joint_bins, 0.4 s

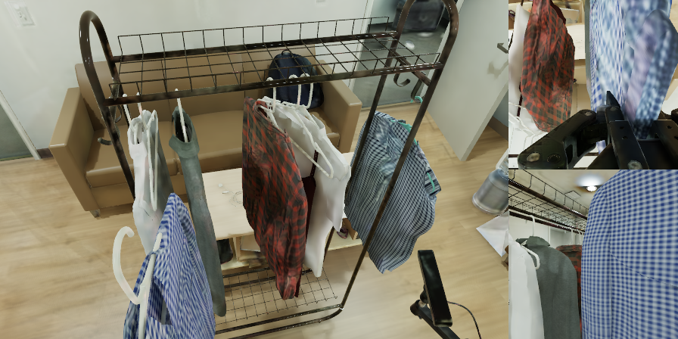R joints -10 -75 32 -119 16 94 28, 200 260 969, 71 -11 -70, 15 99 0, 16. Camera 98 157 1426, 71 -16 -69, -22 -98 0

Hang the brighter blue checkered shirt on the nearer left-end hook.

128 143 143 140 140 141 128 0
